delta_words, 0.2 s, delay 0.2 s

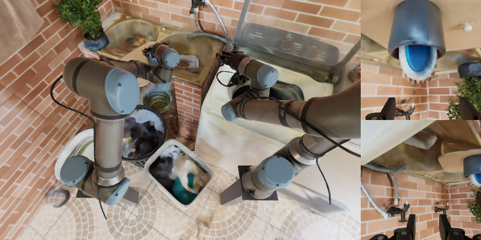R 189 649 729, -43 39 81, -88 -2 -47, 32. L -170 721 877, -41 47 78, -89 1 -46, 79. Camera 1699, -1 87 49, 100 2 0

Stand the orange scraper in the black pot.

R right 0 tipaway 0 L left 80 up 94 near 16 tipnear 1 close 1
